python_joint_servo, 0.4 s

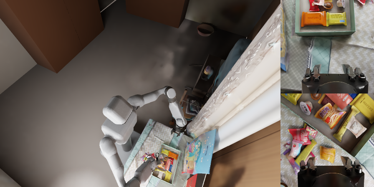R joints 20 58 -98 99 115 -39 30, 365 -109 88, 1 4 -100, 69 -73 -2, 66. L joints -33 -42 108 -81 -43 12 39, 461 301 130, 0 -20 -98, -100 -8 2, 56. Camera 367 -347 1858, -25 47 -84, 88 47 0
right.servo_j([0.353, 1.011, -1.710, 1.722, 2.006, -0.672, 0.526])
right.gripper.move(0.066)
left.servo_j([-0.573, -0.725, 1.889, -1.408, -0.752, 0.211, 0.686])
left.gripper.move(0.056)

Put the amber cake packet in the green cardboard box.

right.servo_j([0.300, 1.086, -1.757, 1.636, 2.077, -0.610, 0.563])
right.gripper.move(0.067)
left.gripper.move(0.057)
